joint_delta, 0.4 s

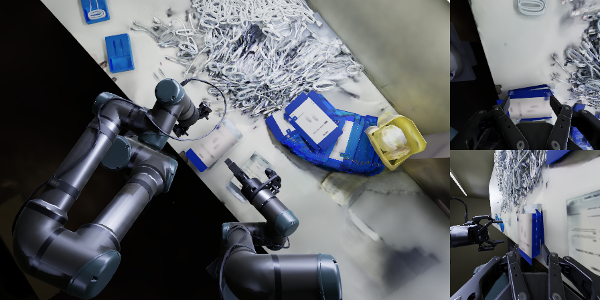R joints -41 -111 -156 44 124 63, 258 14 106, 0 82 -58, -1 -58 -82, 55. L joints -66 -57 -147 -73 77 -61, 261 204 107, 1 -24 -97, 100 -6 3, 88. Camera 241 30 1283, 3 3 -100, 74 -67 0

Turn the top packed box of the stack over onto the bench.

R518468509531486515501 L504492482514488470500
